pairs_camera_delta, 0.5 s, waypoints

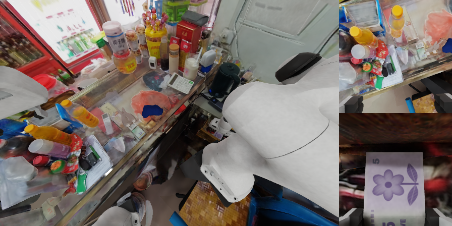R 418 155 912, 19 45 87, -80 -45 40, 63. L -355 23 259, 1 49 87, 86 -45 24, 78. Camera 600, 0 -48 -88

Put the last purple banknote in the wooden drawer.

R: position x=+1 y=-2 z=-2 rotation rx=+0.1 ry=+0.1 rz=+0.0 grip=-2
